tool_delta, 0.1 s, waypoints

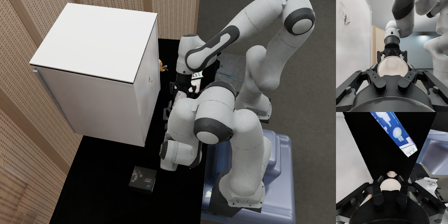R 67 1129 757, -10 86 -50, 98 0 -19, 49. L 59 1105 720, 18 -26 95, 98 0 -19, 85. Camera 1317, 0 85 52, 100 0 0

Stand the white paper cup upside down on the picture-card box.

R501501501500501501499 L500500500500498500501
